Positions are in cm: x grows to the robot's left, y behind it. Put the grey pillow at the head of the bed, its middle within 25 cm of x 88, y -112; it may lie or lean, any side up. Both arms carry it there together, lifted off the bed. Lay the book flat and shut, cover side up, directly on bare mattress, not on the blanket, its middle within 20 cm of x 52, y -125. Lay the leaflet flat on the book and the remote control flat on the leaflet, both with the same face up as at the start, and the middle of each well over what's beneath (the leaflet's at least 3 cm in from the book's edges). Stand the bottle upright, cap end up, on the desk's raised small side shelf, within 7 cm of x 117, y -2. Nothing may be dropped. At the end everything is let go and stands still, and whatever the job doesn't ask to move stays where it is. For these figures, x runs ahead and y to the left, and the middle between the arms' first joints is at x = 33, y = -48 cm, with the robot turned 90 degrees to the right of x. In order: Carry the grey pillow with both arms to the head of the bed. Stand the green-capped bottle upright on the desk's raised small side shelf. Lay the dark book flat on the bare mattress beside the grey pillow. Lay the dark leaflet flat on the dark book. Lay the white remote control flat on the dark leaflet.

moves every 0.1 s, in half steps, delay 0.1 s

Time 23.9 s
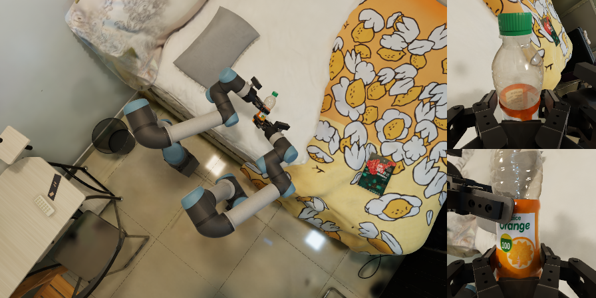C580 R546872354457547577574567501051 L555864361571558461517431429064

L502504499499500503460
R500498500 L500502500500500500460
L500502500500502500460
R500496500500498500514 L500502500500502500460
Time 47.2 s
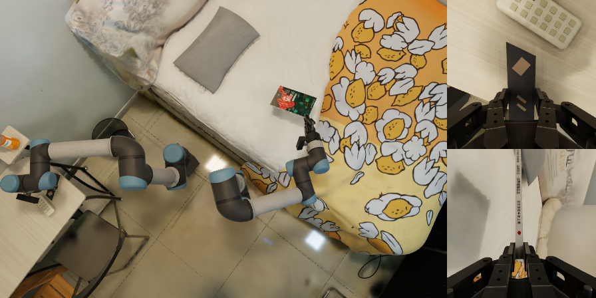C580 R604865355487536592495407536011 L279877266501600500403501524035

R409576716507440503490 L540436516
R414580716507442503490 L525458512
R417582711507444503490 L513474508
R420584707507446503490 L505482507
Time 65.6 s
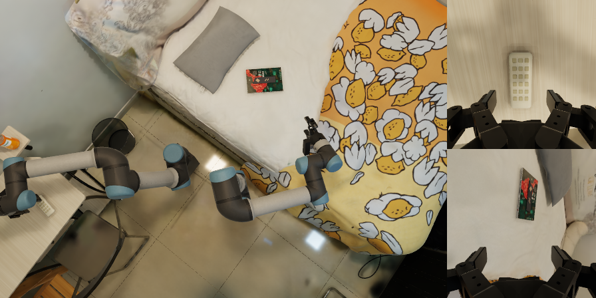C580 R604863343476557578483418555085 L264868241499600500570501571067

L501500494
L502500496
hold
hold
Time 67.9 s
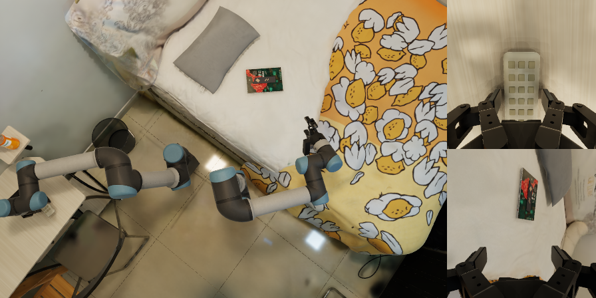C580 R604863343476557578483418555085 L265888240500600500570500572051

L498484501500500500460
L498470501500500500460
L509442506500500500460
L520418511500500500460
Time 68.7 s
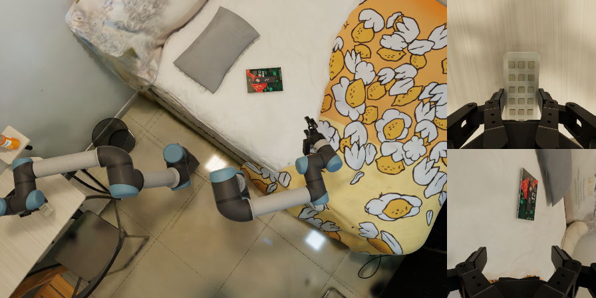C580 R604863343476557578483418555085 L269876242501600500569499572043

L538440520
L524462513
L512478506
L505488504
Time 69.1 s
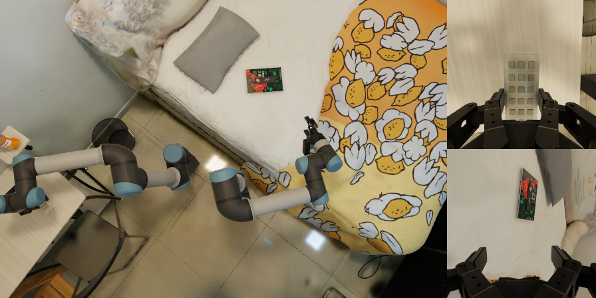C580 R604863343476557578483418555085 L274868244501600500569499572043

L501494502
hold
hold
hold
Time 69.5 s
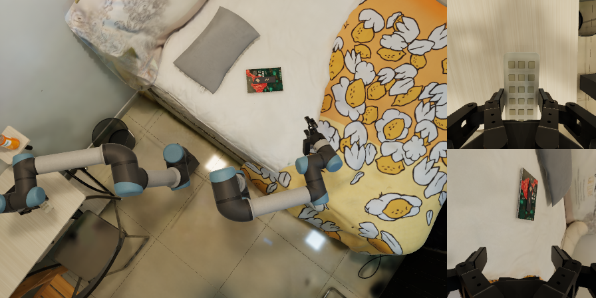C580 R604863343476557578483418555085 L275866244500600500570500572043

L497502499
L497504499
L497504499
L497504499
L497504499
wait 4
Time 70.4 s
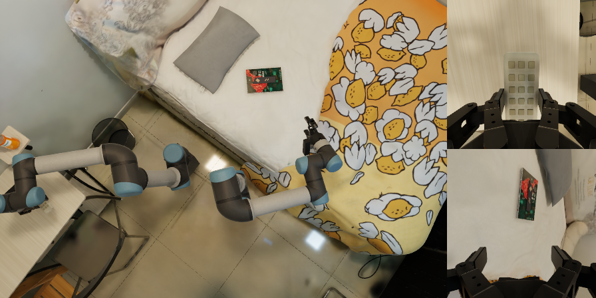C580 R604863343476557578483418555085 L275866244500600500570500572043

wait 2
L511498516500504500490
L520496532500506500490
L546492577500514500490
L571488616500522500490
L596484660501530502490
L616482692501536502490
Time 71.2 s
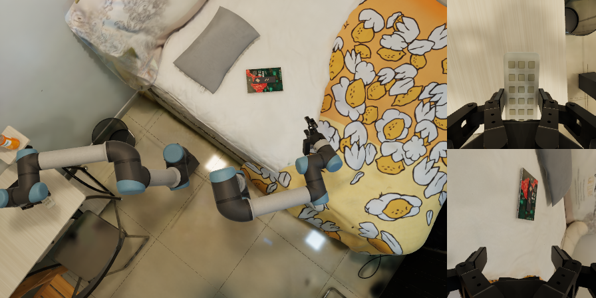C580 R604863343476557578483418555085 L279866252500600500573500568043

L630482712501540502490
L638482723500542500490
L644482729500542500490
L645482730500542500490
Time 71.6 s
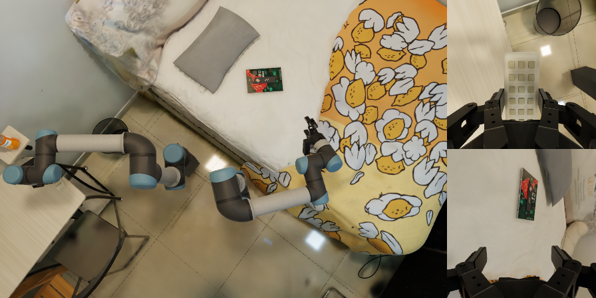C580 R604863343476557578483418555085 L291864273500600500582500558043

L645482730500544500490
L645482730500544500490
L649482728500544500490
L654484725500544500490
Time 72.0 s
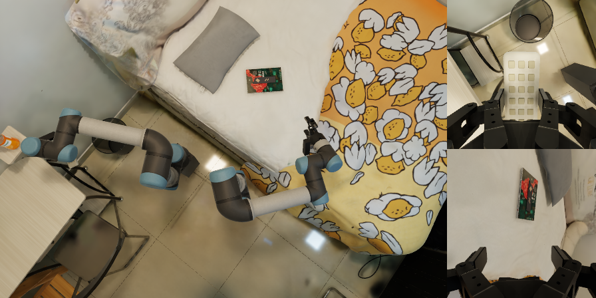C580 R604863343476557578483418555085 L309861305500600500592500540043

L660484720500546500490
L668486714500548500490
L675488707500552500490
L682490700500554500490
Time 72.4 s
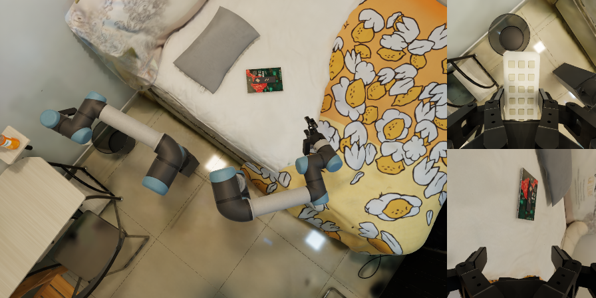C580 R604863343476557578483418555085 L327858333500600501598500522043

L693490690500556500490
L700492683500556500490
L707494672500558500490
L715496665500560500490
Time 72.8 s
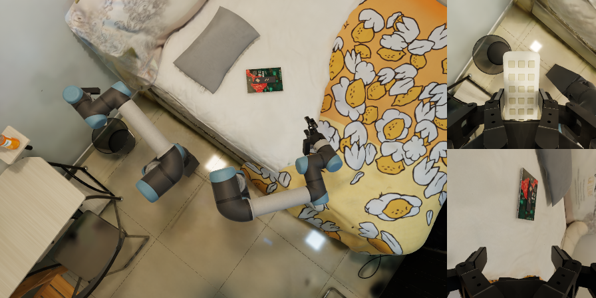C580 R604863343476557578483418555085 L349857357500600501600500499043

L722498655500562500490
L728500646500564500490
L736502636500566500490
L740504628499566498490
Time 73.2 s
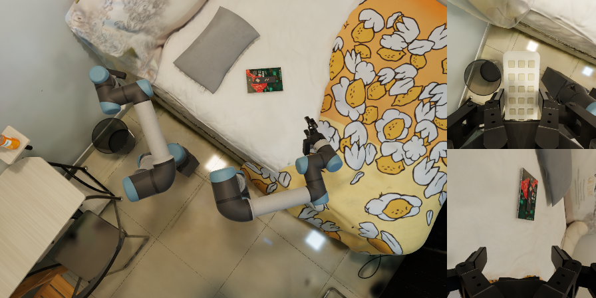C580 R604863343476557578483418555085 L375856378500600501596500473043

L743508619499566498490
L747512611499564498490
L752518603500562500490
L754522596500562500490
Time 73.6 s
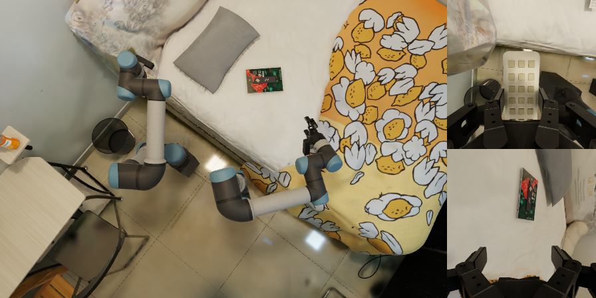C580 R604863343476557578483418555085 L404857393501600501585500448043

L757526587500560500490
L760530580500558500490
L762536572502554499490
L763540563502552499490
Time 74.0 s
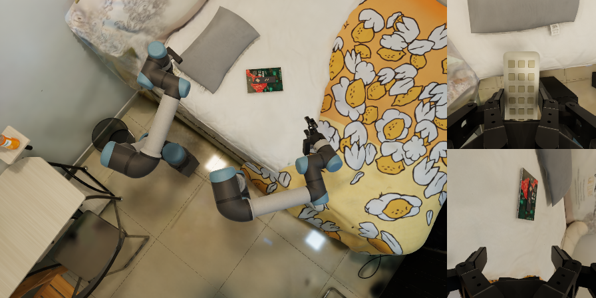C580 R604863343476557578483418555085 L434860405501600500570500428043

L763546553502548499490
L765550545500546500490
L766556536500544500490
L766558529500542500490
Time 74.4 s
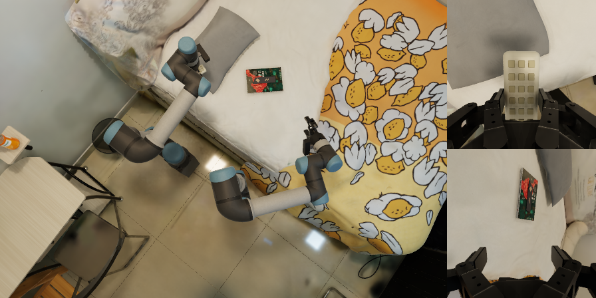C580 R604863343476557578483418555085 L465865412501600501553500415043

L766562525500542500490
L766564522500540500490
L766564522500540500490
L765566520501540497490
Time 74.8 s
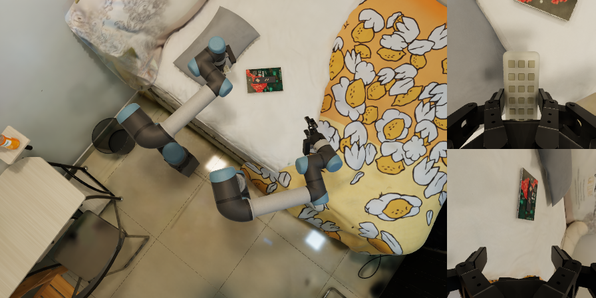C580 R604863343476557578483418555085 L497872416501600500538500407043

L765566520501540497490
L767566519501540497490
L754564518500538500490
L742560519500536500490
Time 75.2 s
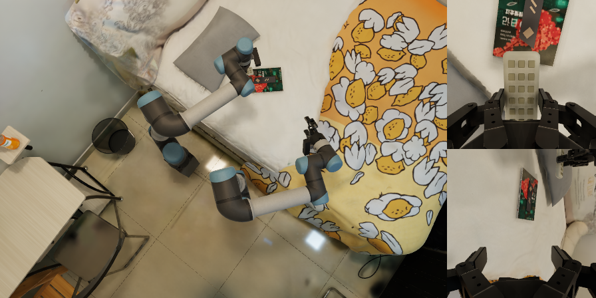C580 R604863343476557578483418555085 L529880419502600500522500402043

L697550514500530500490
L654540512500524500490
L599526506500516500490
L558516503500510500490
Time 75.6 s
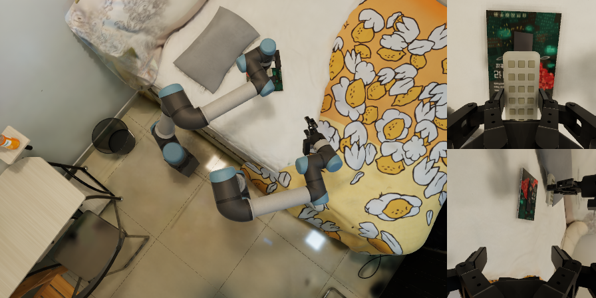C580 R604863343476557578483418555085 L554886421502600500509500400043

L530508501
L514504500
L506502501
hold
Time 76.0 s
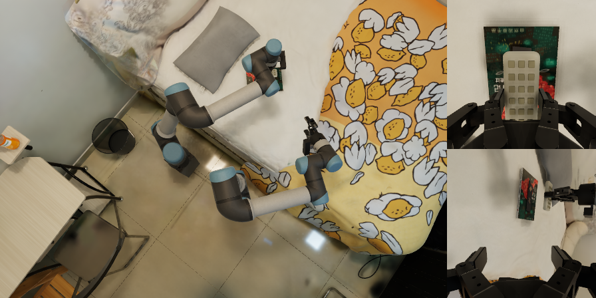C580 R604863343476557578483418555085 L559887421502600500506500400043

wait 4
L499512498
L499522498
L502550499
L502574499
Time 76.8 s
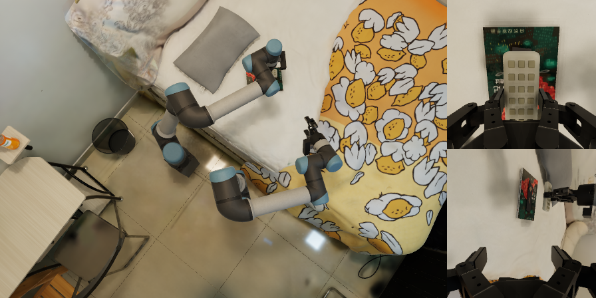C580 R604863343476557578483418555085 L560889422502600500506500400043

L502586499
L502592499
L501582497
L499570498
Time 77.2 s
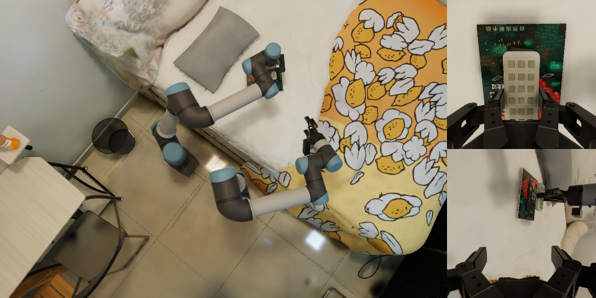C580 R604863343476557578483418555085 L560897422502600500506500400043

L499556498
L499546498
L499532498
L499522498
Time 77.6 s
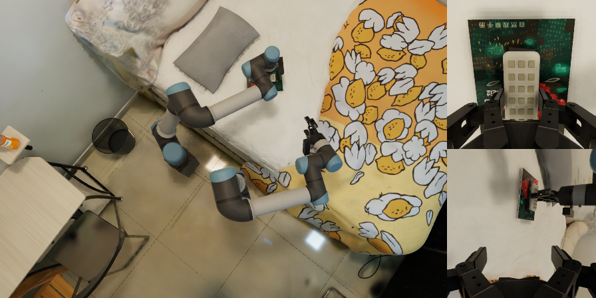C580 R604863343476557578483418555085 L560904422502600500505500400043

L499514498498500501514
L499510498498500501513
L499506498498500501523
L499502498500500500523
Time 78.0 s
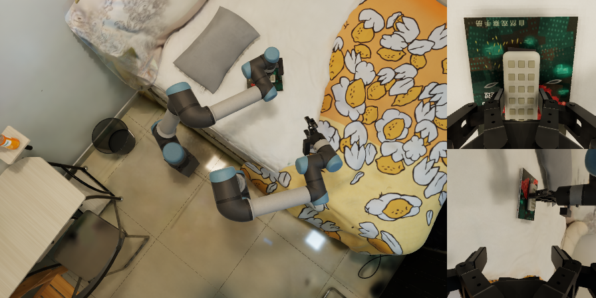C580 R604863343476557578483418555085 L560906421502600500505499400043

L500488500500500500523
L500474500500500500511
L497444499500500500507
L496416498
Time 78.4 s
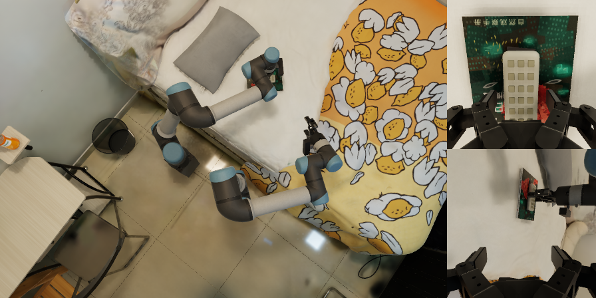C580 R604863343476557578483418555085 L560907421502600499505499400066

L486382490500500500510
L479354483501500497510
L471342476501500497516
L466336472501500497515
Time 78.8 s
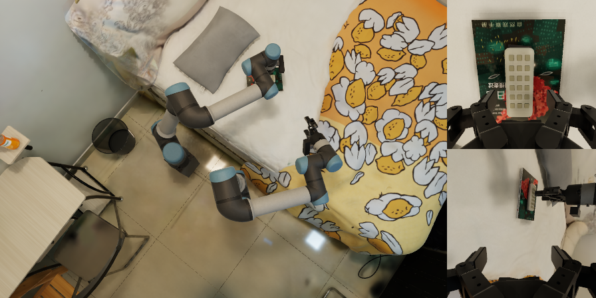C580 R604863343476557578483418555085 L559895420501600499506499400070

L470360474501500497513
L475384478502500499509
L483418485502500499506
L489446491
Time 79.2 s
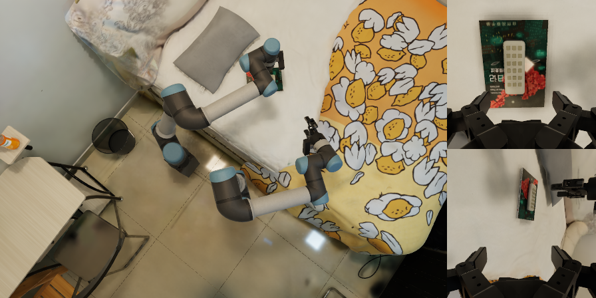C580 R604863343476557578483418555085 L555880417501600499506498400083

L495464496
L496476498
L499482498
L499484498
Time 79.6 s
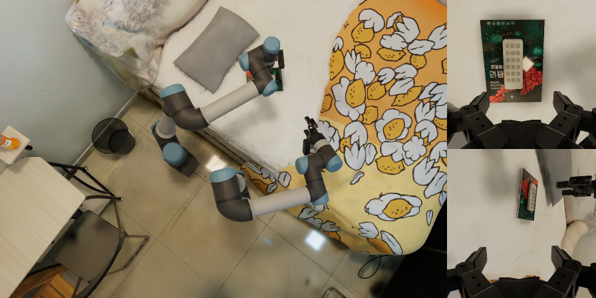C580 R604863343476557578483418555085 L554876417501600499506499400085

L500486500
L500490500
L500494500
hold
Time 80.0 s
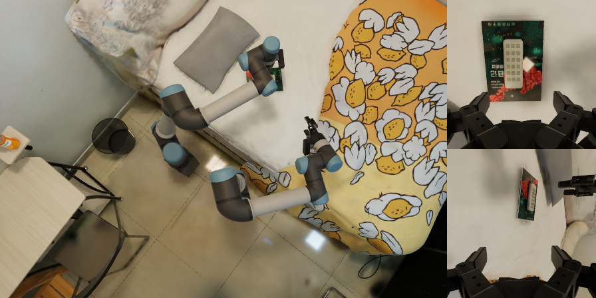C580 R604863343476557578483418555085 L554874417502600499505499400085

hold
hold
hold
hold
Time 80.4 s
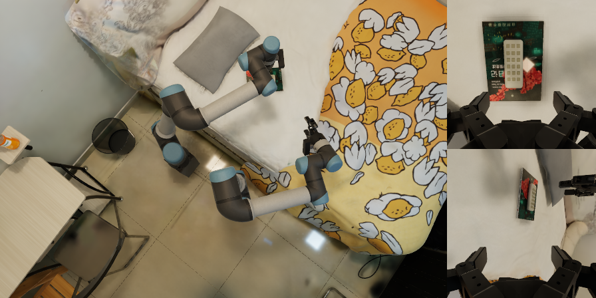C580 R604863343476557578483418555085 L554874416502600499505499400085

hold
hold
hold
hold
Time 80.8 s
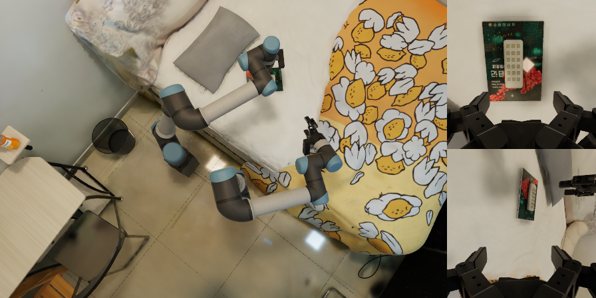C580 R604863343476557578483418555085 L554874416502600499505499400085

hold
hold
hold
hold
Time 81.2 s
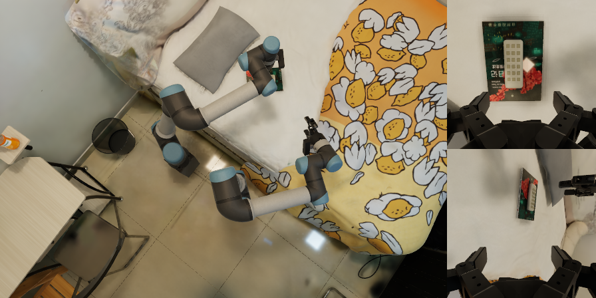C580 R604863343476557578483418555085 L554874416502600499505499400085

hold
hold
hold
hold
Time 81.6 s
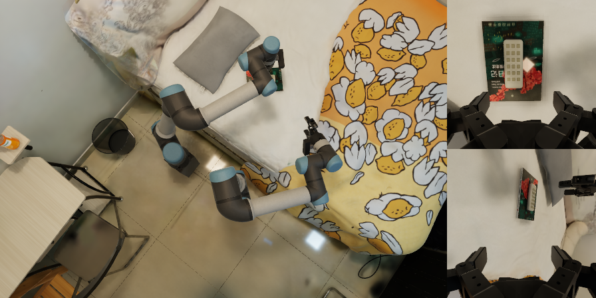C580 R604863343476557578483418555085 L554874416502600499505499400085

done
